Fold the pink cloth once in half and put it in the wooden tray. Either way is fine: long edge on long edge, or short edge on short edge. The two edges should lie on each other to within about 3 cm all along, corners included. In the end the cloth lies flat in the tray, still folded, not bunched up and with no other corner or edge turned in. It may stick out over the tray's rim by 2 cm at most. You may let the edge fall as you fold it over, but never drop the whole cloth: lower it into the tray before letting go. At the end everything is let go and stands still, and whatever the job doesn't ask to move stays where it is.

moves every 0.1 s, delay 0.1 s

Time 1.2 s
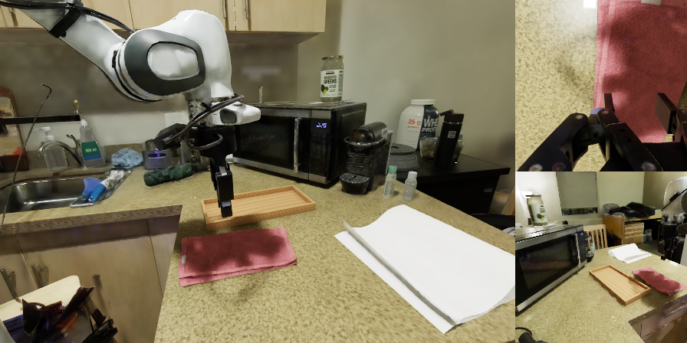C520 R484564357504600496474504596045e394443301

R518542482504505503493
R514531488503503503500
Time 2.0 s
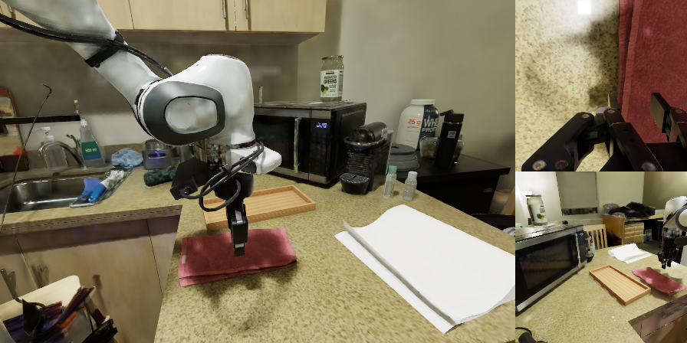C520 R488577352500600499479501598037e404443306

R503498499
R502498500
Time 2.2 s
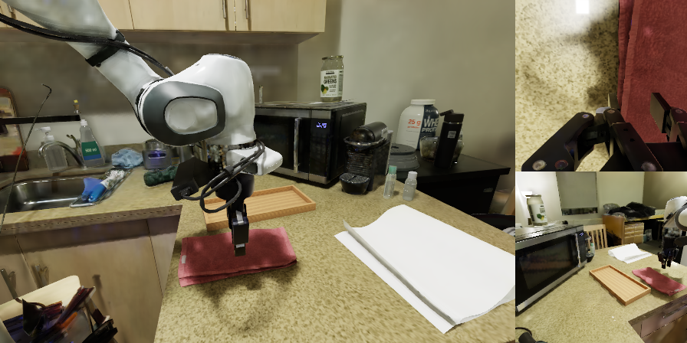C520 R489576352500600500478500598037e404443306

hold
hold
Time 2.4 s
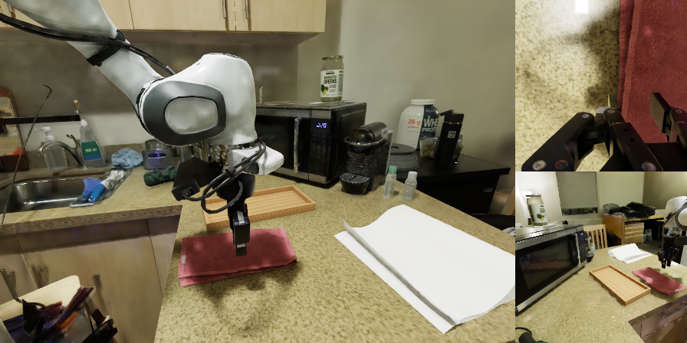C520 R489576352500600500478500598037e404443306

hold
hold
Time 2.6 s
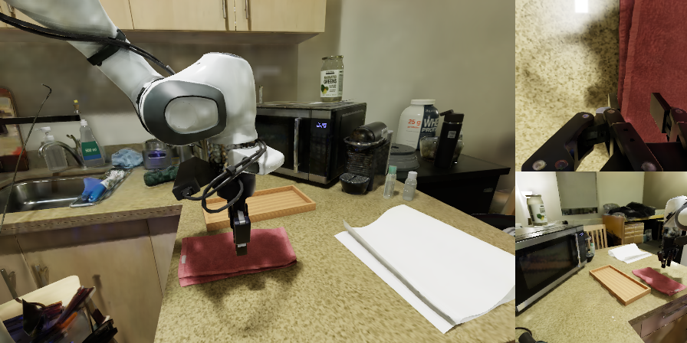C520 R489576352500600500478500598037e405443306

hold
R499506500
R499512499
R499522499
R499532498
R499536498
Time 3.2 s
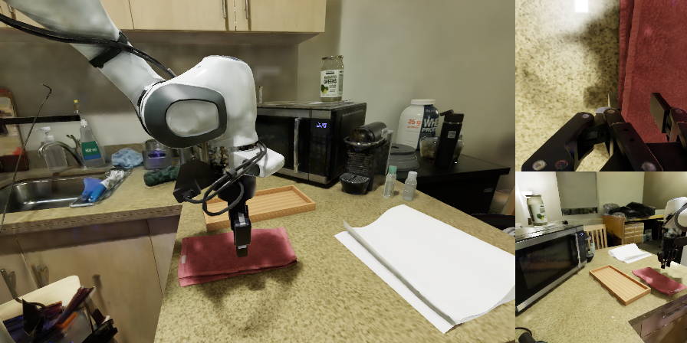C520 R489579352501600500478500598037e407443307

R498537498
R499531498
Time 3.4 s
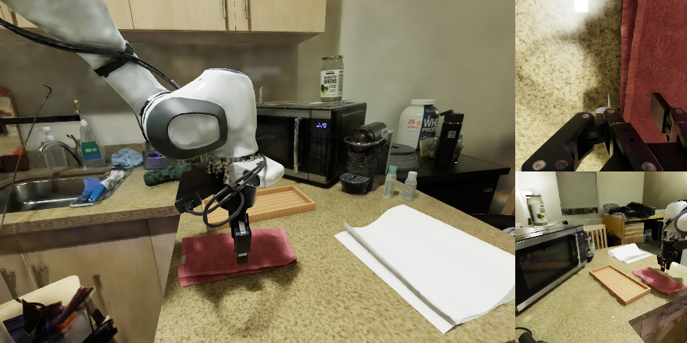C520 R489584352500600500478500598037e410444309

R499525498
R499517498
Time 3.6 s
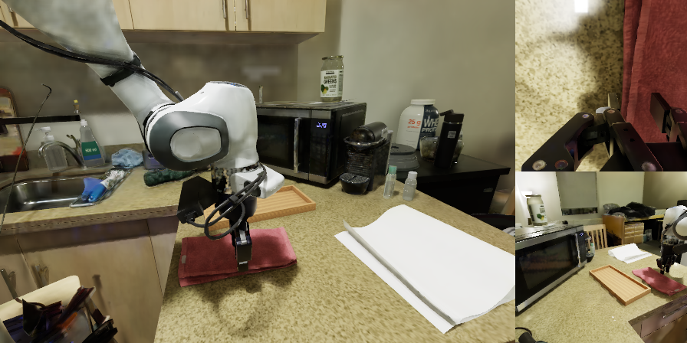C520 R489588352500600500478500598037e413444310

R499512498
R499508498
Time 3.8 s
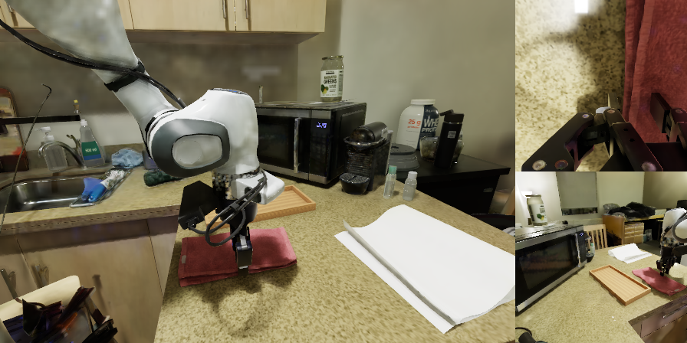C520 R489589352500600500478500598037e414445311

R499505498
R499505498
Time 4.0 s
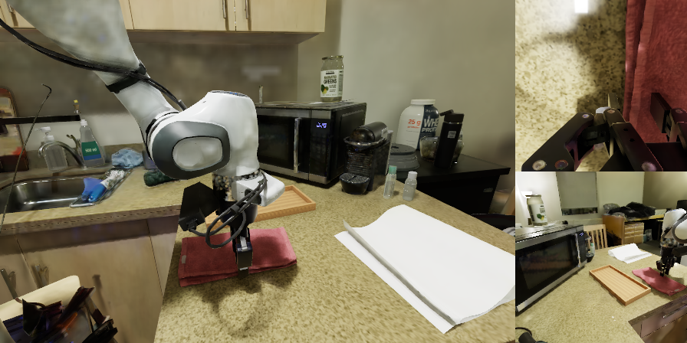C520 R489589352500600500478500598037e415445311

R498504498
R498504498500500500463
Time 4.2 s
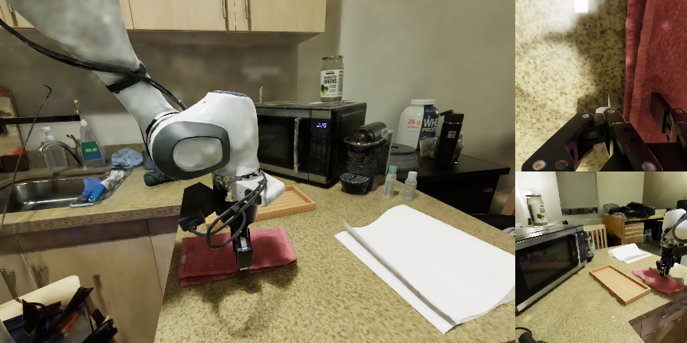C520 R490590352500600500478500598037e415445312

R498503499500501500463
R499502499500501500466
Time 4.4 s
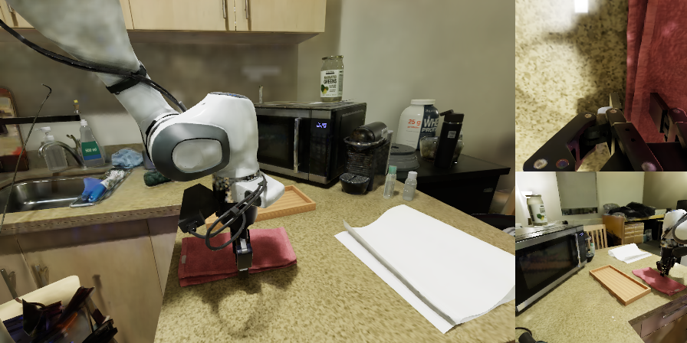C520 R490590352500600500479500598023e415445312

R498502499499500500477
R497502500499500500487
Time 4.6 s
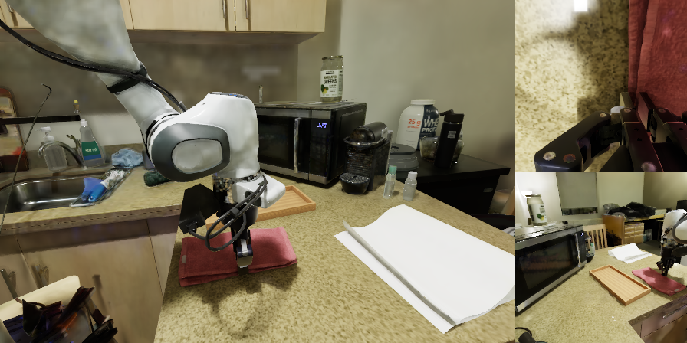C520 R490590351501600501479500598009e415445312

R496502502499499500491
R496502502499499500491
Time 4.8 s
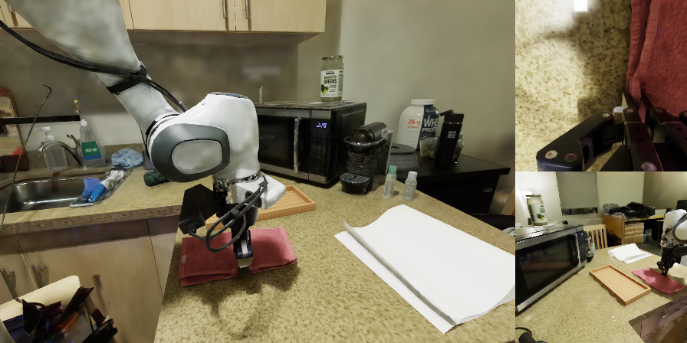C520 R490590351501600501479500598009e415445312

R496502502499499500491
R496502502
R496502502
R496502501
R497502501
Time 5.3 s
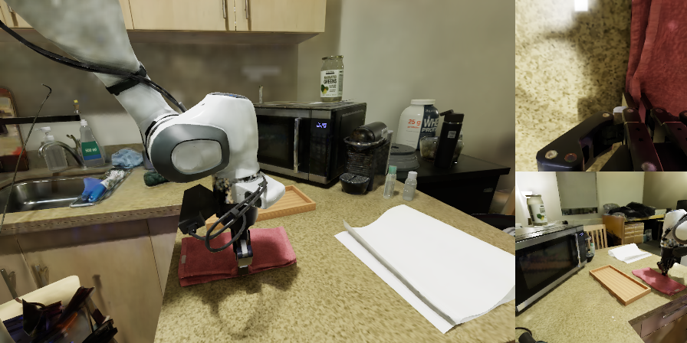C520 R490590351501600500478500598009e415445312

R497493501
R497484500
R496469506
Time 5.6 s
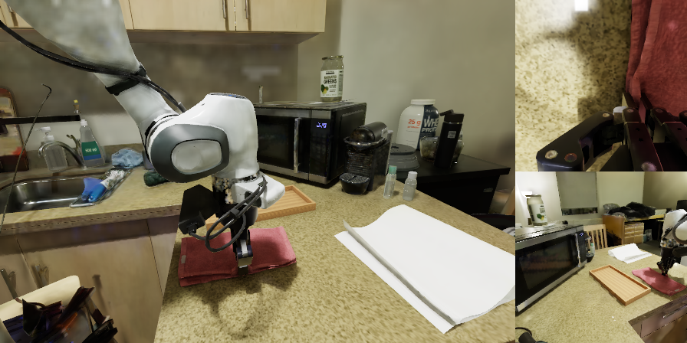C520 R490590351501600500478500598009e415445311

R495455511
R495446522
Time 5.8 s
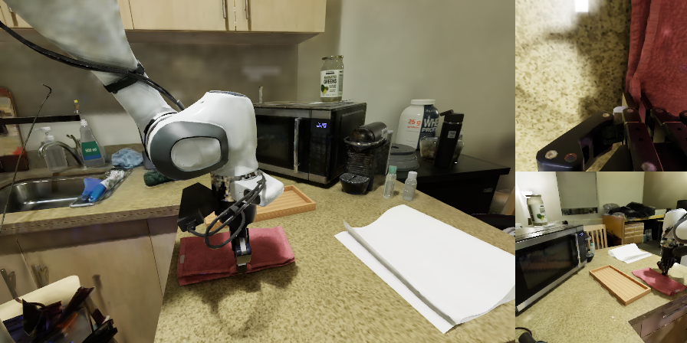C520 R488586353500600500477500597009e411444310

R495442530
R494451540
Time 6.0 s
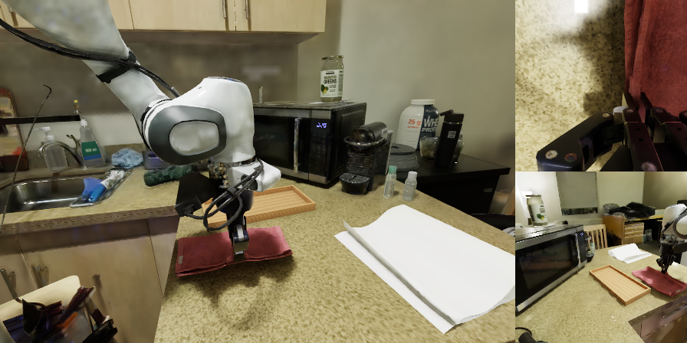C520 R487581357500600500476500597009e408443309

R493462547500503500491
R493482550500504501491
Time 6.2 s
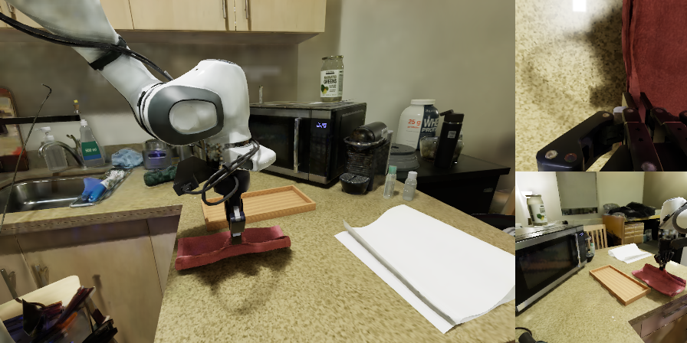C520 R485575363501600500476500597009e405443308

R494498551500504501491
R496512545500504502491
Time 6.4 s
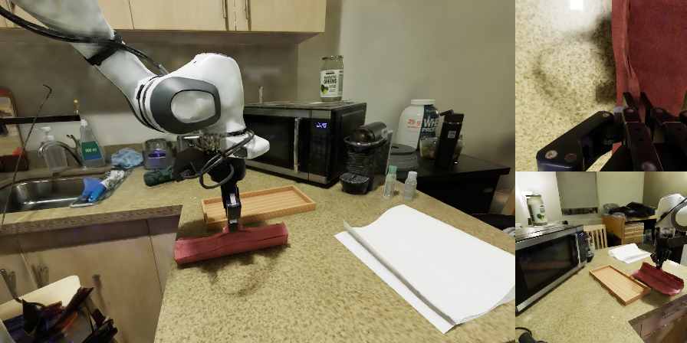C520 R483574370502600500476500597009e405443310

R499521541500504502491
R502526534500504501491
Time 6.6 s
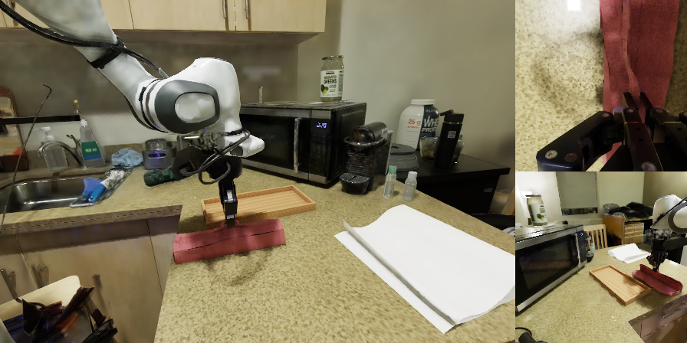C520 R481576376501600500476501597009e408444312

R504531528500504501491
R506529519500503501491
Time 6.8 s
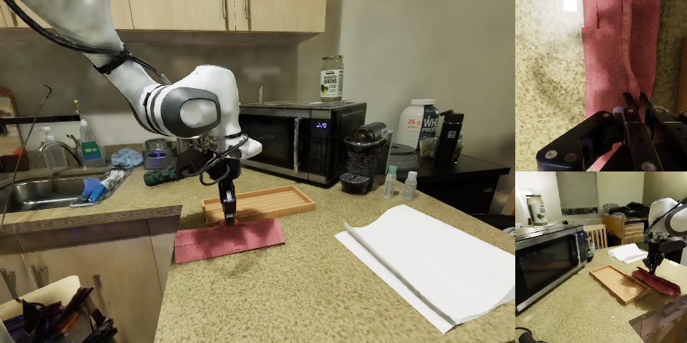C520 R480581381501600500476500597009e411445316

R509523514500503500491
R511511510
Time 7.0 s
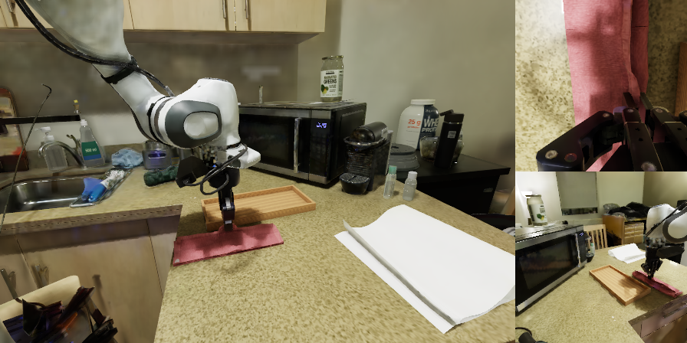C520 R479585382500600500477500597009e414446318

R512506508
R512501507
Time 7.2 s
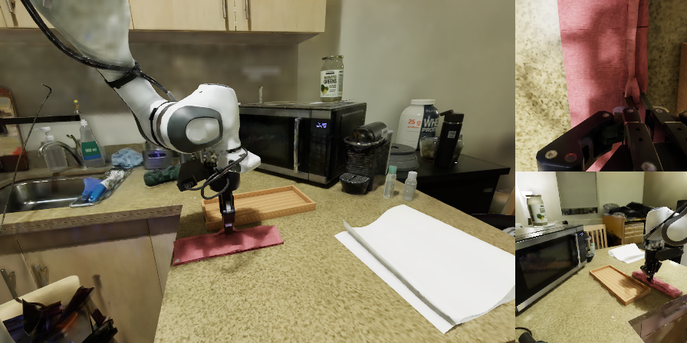C520 R479587383499600500477500597009e415446319

R512498507
R512497507500502499521
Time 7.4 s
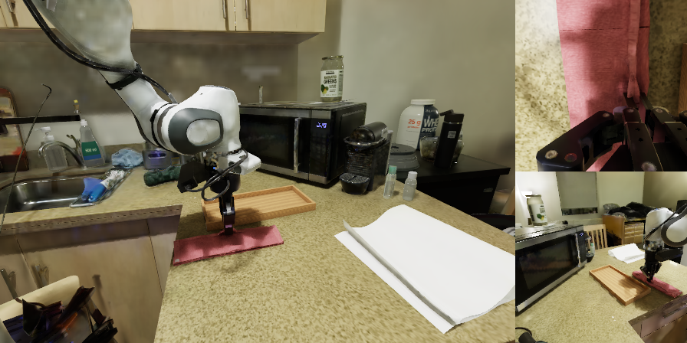C520 R479587383499600500477500597009e416447319

R512497507500502499521
R511497506500502499520
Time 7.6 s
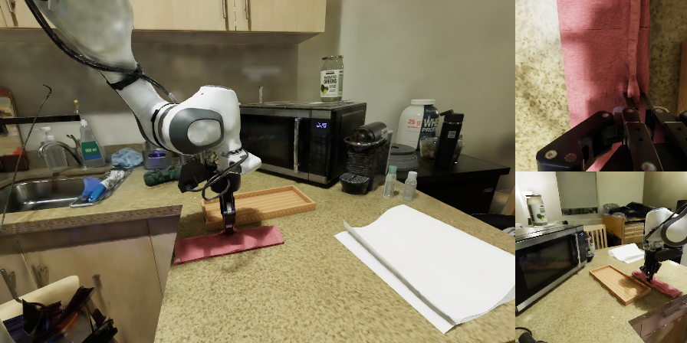C520 R480587384500600500477500597019e417447320

R508497503500502499511
R504498500
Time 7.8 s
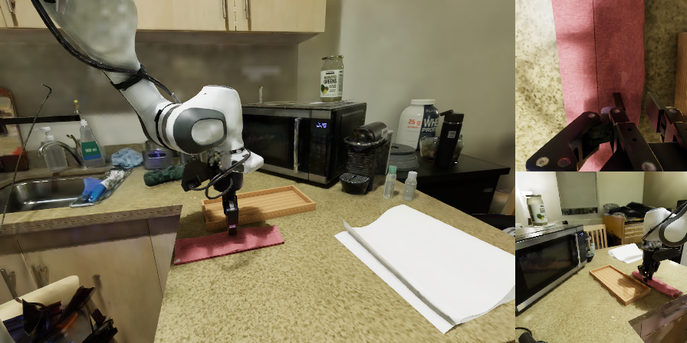C520 R481587385500600500478500598030e417447321

R502498497
R500498496
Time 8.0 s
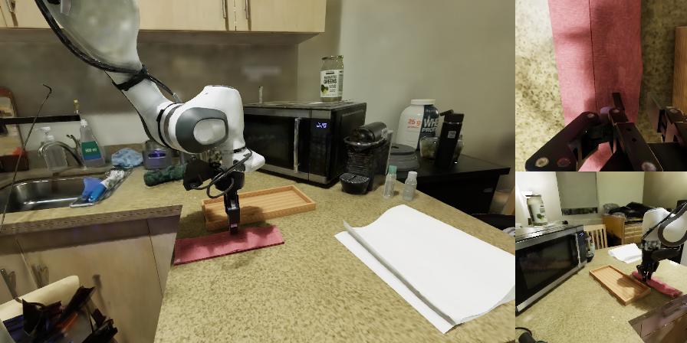C520 R482587385501600500479500598030e418447321

R500498496
R500498496
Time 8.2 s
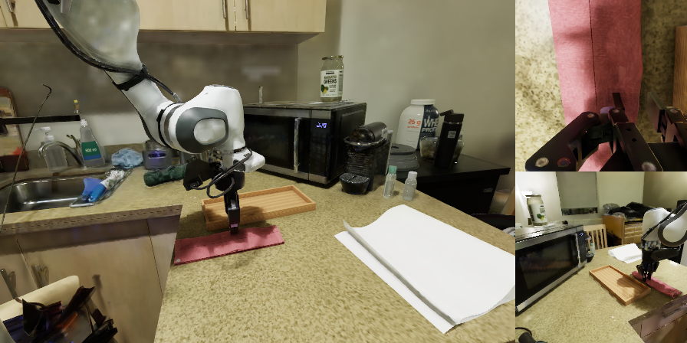C520 R482587385501600500479500598030e418447321

R499498497
R499498498
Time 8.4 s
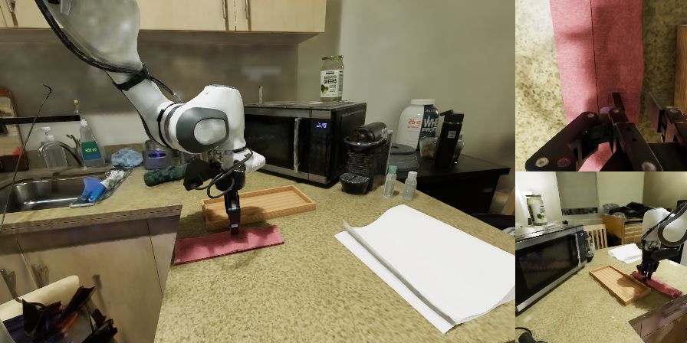C520 R482587385501600500479500598030e418447321

R498498498
R498498498
R498498498
R498498498
R498499498
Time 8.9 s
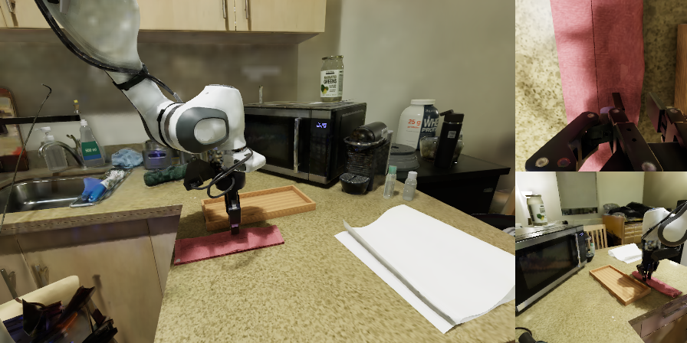C520 R483587385501600500479500598030e418447321

R497500498
R497500498
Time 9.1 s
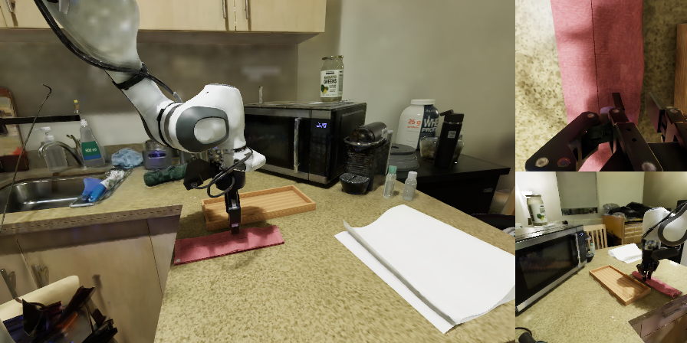C520 R482586385501600500479500598030e417447320

R498500498
hold
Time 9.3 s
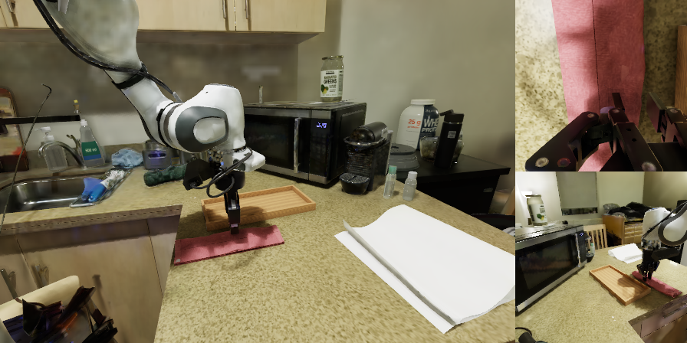C520 R482586385501600500479500598030e417447320

hold
hold
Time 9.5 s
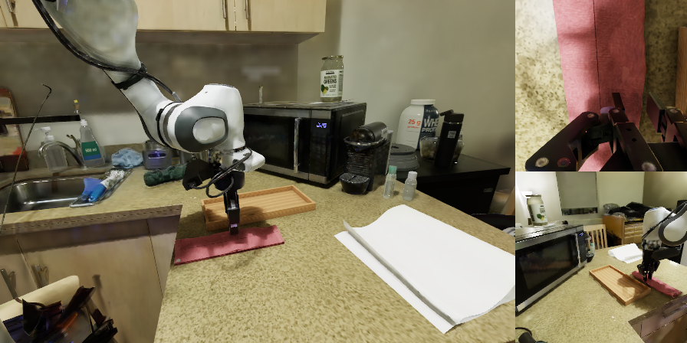C520 R482586384501600500479500598030e417447320

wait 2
R496502499
R492504498
R490506497
R490507498
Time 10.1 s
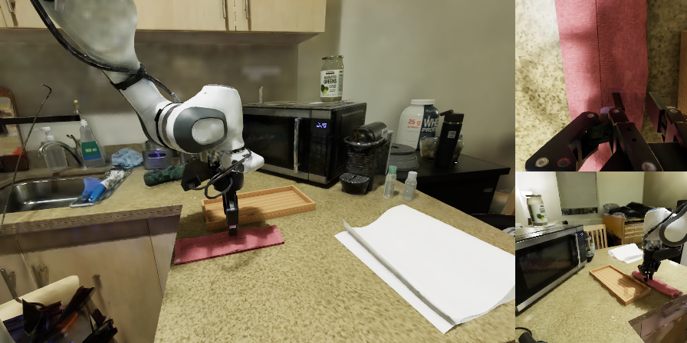C520 R480588383500600499479501598030e417447320

R493509501
R496510504
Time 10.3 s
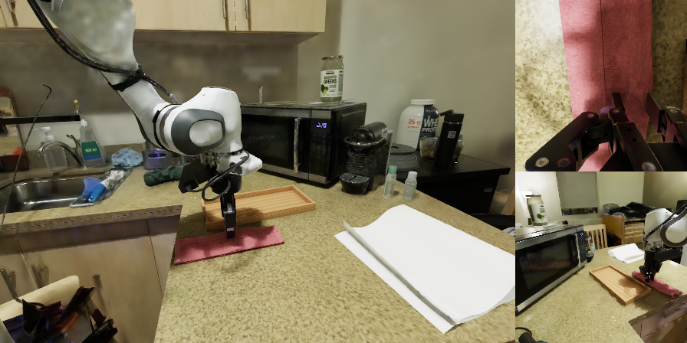C520 R479588382499600498479501598030e417447320

R498510506
R499511507
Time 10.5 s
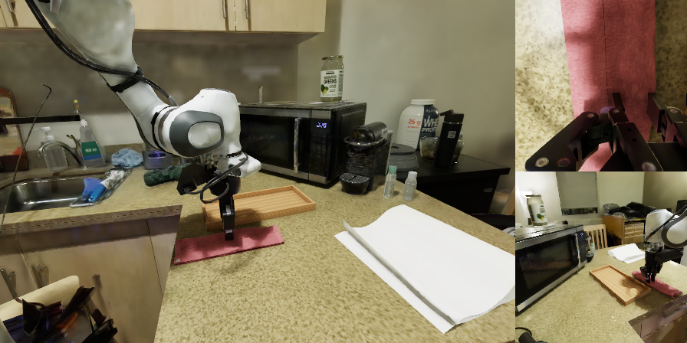C520 R479589382500600499479501598030e417447320

R499511507
R499510507
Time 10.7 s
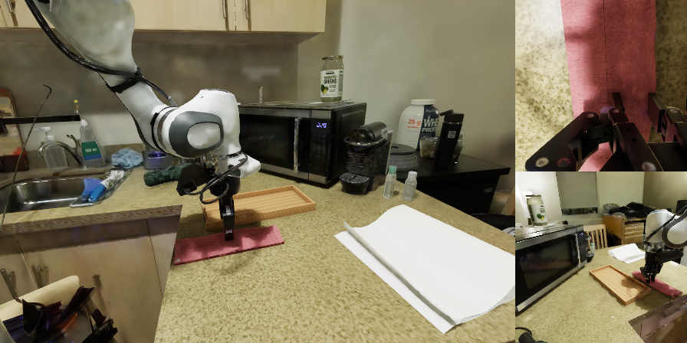C520 R479589382500600499479501598030e417447320

R499510507
R499510507
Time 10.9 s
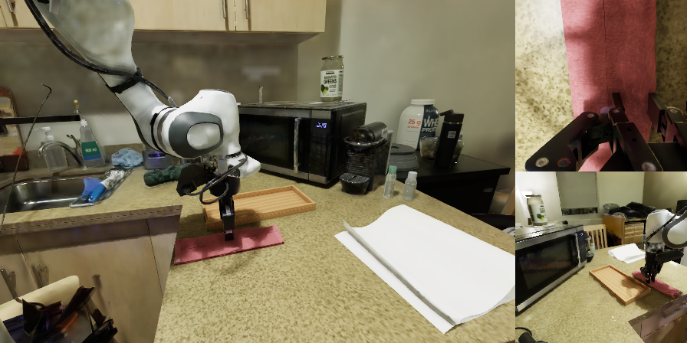C520 R479589382500600499479501598030e417447320

R499510507
R499510507
R499509507501500500470
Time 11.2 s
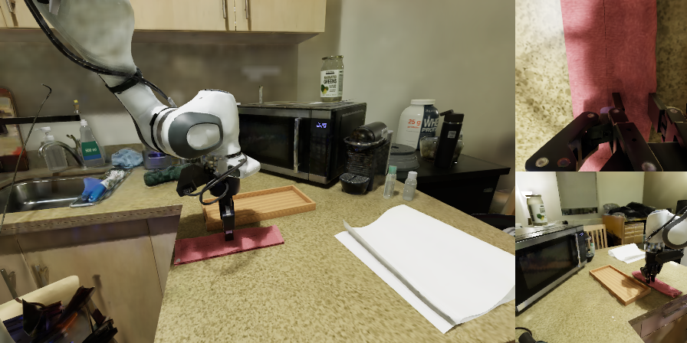C520 R479589382500600499478501598030e417447320

R499508507501500500470
R499508507501501500474
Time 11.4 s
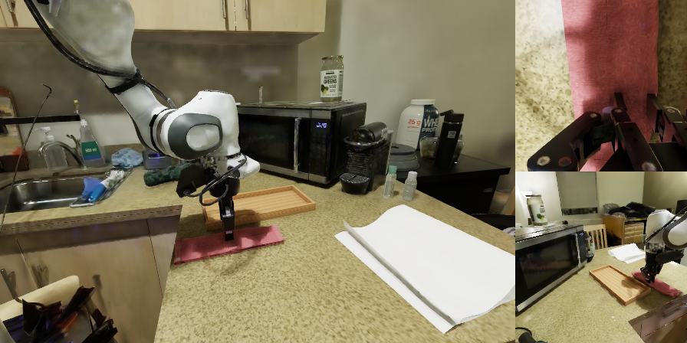C520 R479589382501600500478501597016e417447320

R500509503500501501484
R501509500500502501491
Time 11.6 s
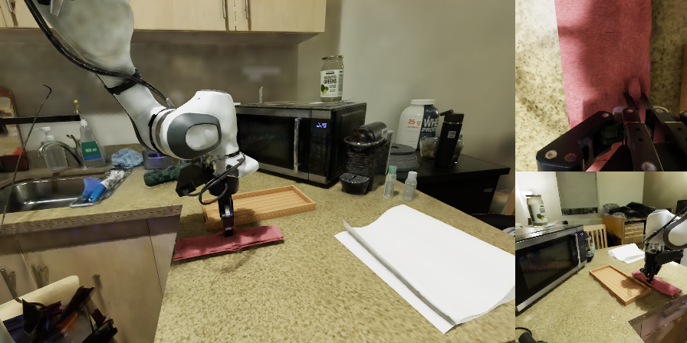C520 R479589383501600500478500597009e417447320

R501508500500501501491
R501507500500501501491
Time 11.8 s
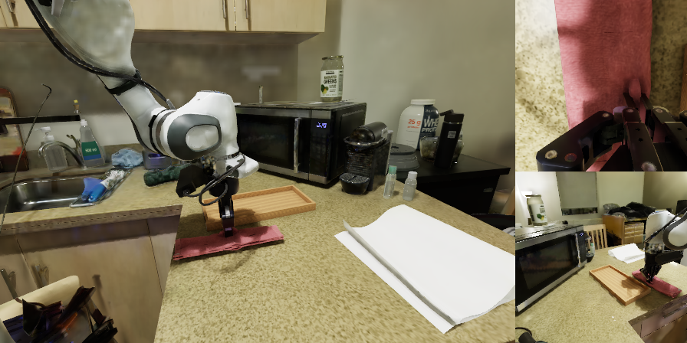C520 R479590383501600500478500597009e417447320

R501507500
R501507500
R501507500
R501507500
R501499500
R501492499
R501480498
R501468497
R501456497
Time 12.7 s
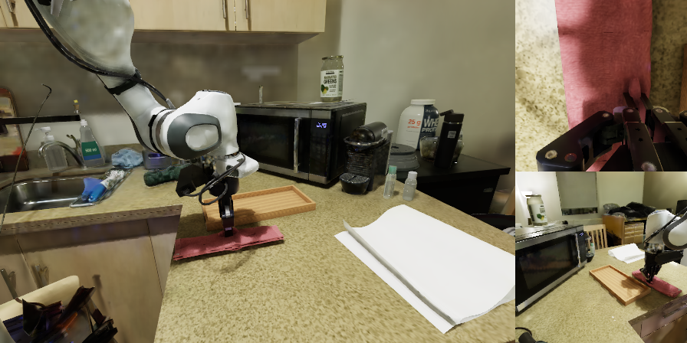C520 R479588383501600500478500597009e416447320

R501445498
R501445501
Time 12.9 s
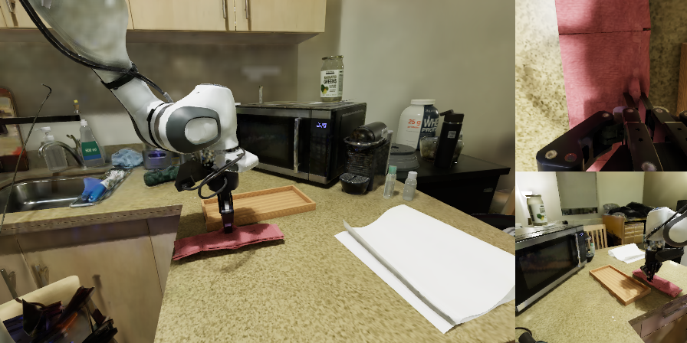C520 R479583383502600499478501598009e413445317

R499449503
R498461503
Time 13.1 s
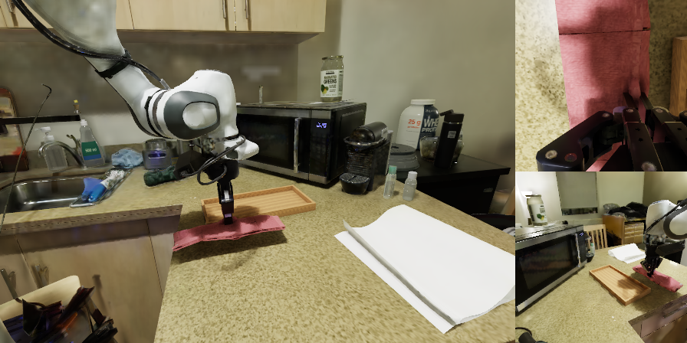C520 R480577383502600499479502598009e409444315

R497472503
R496481503501500503491
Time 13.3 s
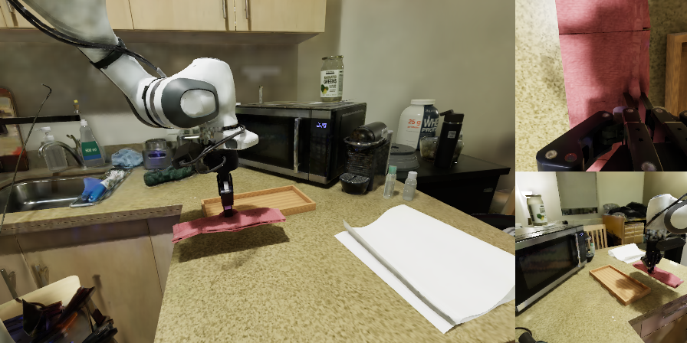C520 R480573382503600499479502598009e407444313

R496486504501500503491
R497488504501500503491
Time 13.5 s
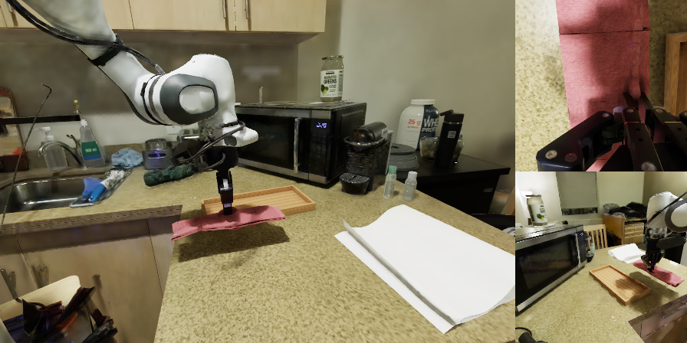C520 R480573382503600499479502598009e407444313

R497488505501500503491
R497488505501500503491
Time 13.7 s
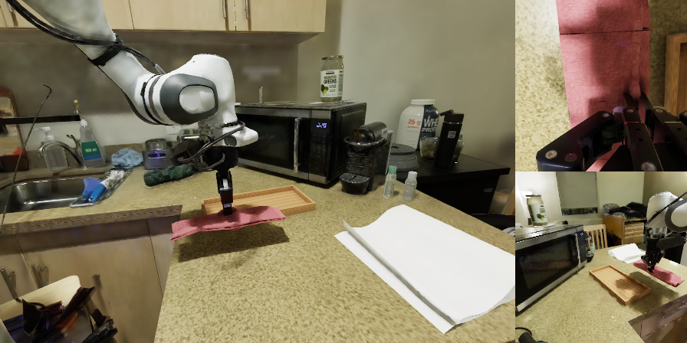C520 R479572382502600499480502598009e407444313

R498489505
R499492503
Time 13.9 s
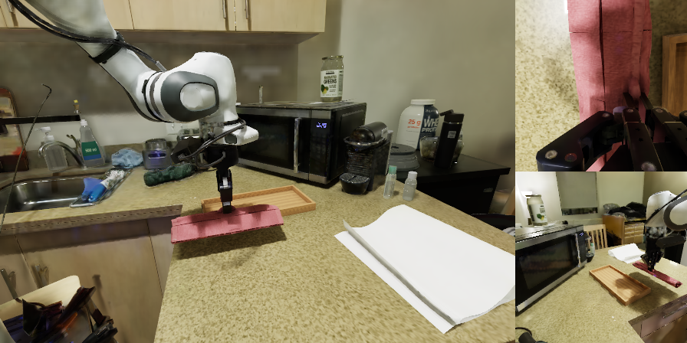C520 R479571383501600499480501598009e406444313

R499496501
hold
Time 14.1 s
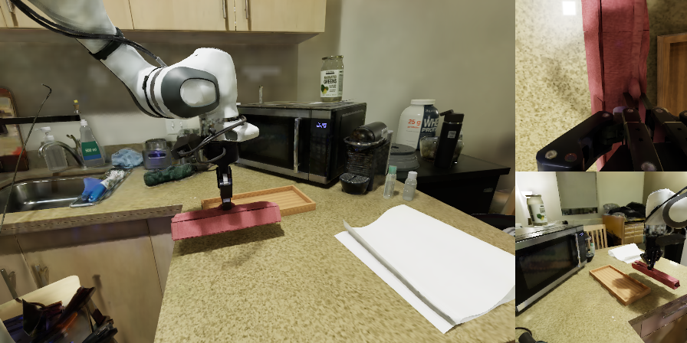C520 R479569384500600500479500598009e406444312

hold
R500501499
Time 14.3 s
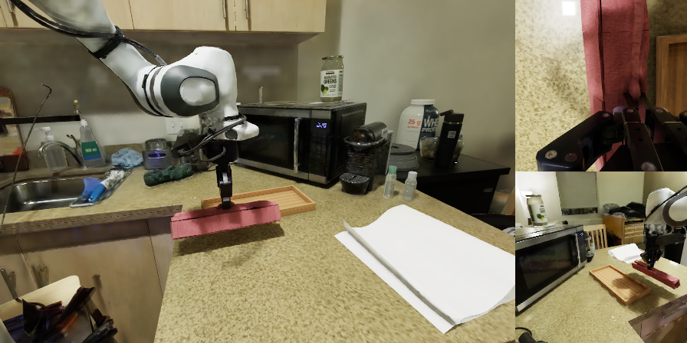C520 R479569384500600500479500598009e406444312

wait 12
R505497508
R510492517
R519485534
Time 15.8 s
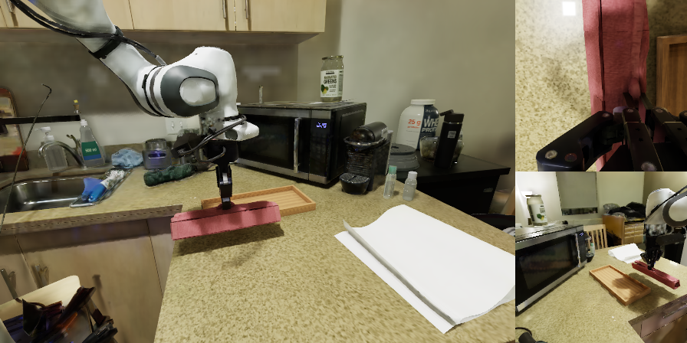C520 R479569384500600500479500598009e406444312

R528480549
R536485563500499500491
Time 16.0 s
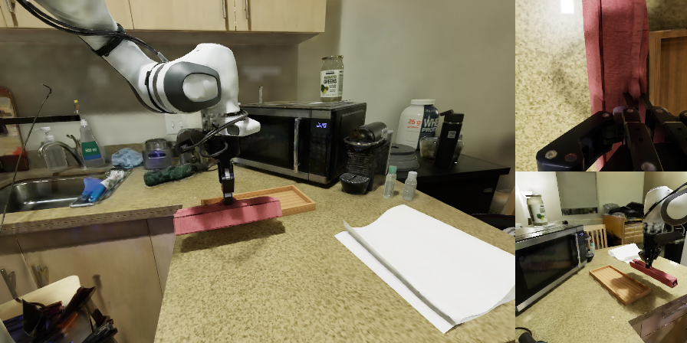C520 R481565389501600501477500597009e408444314

R542493572499499500491
R544503574498499501491
